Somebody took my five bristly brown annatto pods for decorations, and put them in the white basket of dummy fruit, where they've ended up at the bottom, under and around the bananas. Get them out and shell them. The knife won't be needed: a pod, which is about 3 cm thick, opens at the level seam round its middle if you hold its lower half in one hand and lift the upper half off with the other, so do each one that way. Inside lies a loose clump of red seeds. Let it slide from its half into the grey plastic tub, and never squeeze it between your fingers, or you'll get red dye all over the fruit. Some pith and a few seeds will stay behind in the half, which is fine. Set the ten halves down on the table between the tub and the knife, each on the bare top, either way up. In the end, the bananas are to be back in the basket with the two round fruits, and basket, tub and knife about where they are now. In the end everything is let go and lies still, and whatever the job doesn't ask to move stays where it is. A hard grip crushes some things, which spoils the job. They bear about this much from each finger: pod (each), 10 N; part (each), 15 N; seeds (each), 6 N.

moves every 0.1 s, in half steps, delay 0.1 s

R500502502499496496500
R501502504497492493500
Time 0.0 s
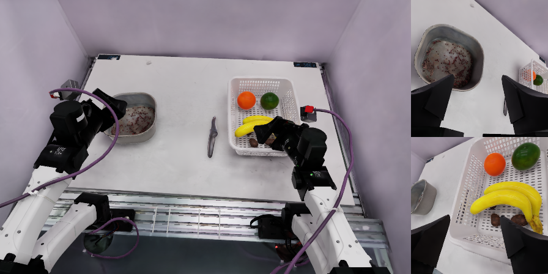C557 R548666364469524592584552514085 L426650372503530595582444514084

R502504510494480485500
R502500516493470477500
R499488522494460471500
R492478525497450467500
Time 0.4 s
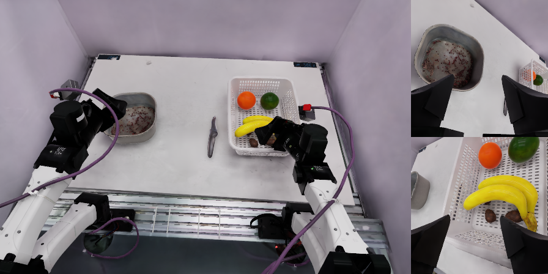C557 R550671365465535587586548515085 L426650372503530595582444514084

R492478523499446465500
R493486519498444463500
R494492515496444463500
R492492513495444465500
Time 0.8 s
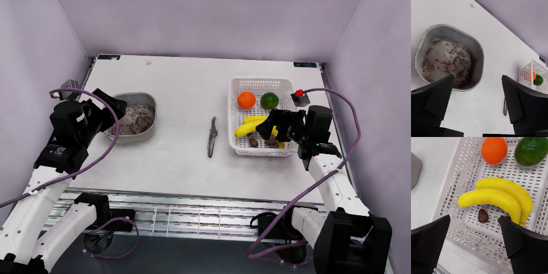C557 R550672369455545577588538529085 L426650372503530595582444514084

R494494513495444465500
R498498512493444465500
R498502510493446467500
R499502508491446466500
